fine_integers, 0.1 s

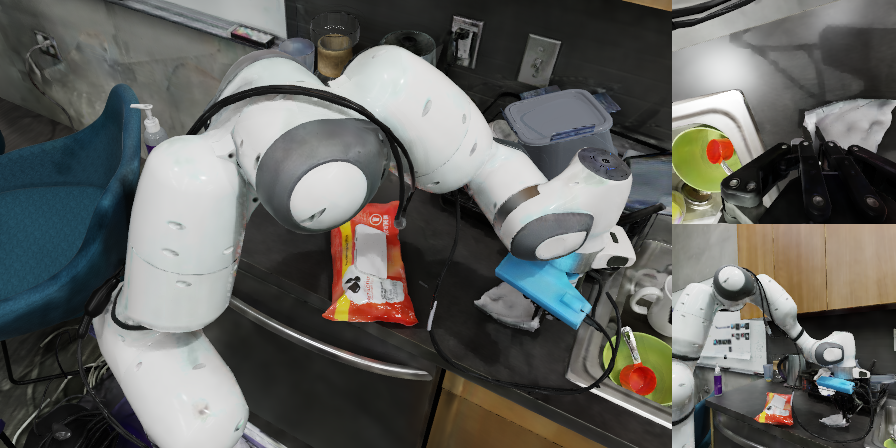R 469 -355 174, -2 -1 -100, 26 97 -2, 9. Camera -189 -351 1014, 58 35 -74, 52 -85 0
46941,-35452,17363,-4074,-31007,241,894

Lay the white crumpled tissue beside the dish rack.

47300,-36225,16370,-3823,-31189,-52,46
